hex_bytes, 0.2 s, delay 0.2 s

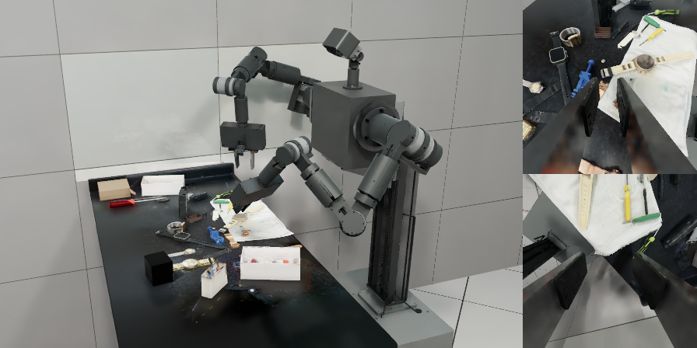R -60 658 1905, 4 99 16, -96 0 27, 50. L -69 706 1614, -46 75 47, 72 0 70, 17. Camera 811, 0 34 94, 100 0 0

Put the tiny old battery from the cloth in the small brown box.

80080080080080080069F7F28D196F7C285C842D03
